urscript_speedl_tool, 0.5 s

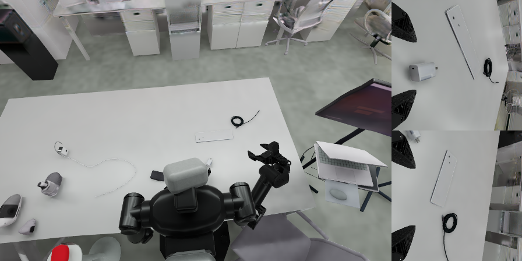R 352 1185 517, -41 58 71, 88 3 48, 92. L 41 1363 459, 48 50 72, 83 1 -56, 80. Camera 1415, -1 88 48, 100 2 0

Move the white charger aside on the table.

speedl(in_tool([0.000, 0.000, 0.000, 0.00, 0.00, 0.00]), a=5) # right
rq_move(0) # right
speedl(in_tool([-0.010, 0.015, 0.057, 0.20, 0.01, -0.11]), a=5) # left
rq_move(49) # left
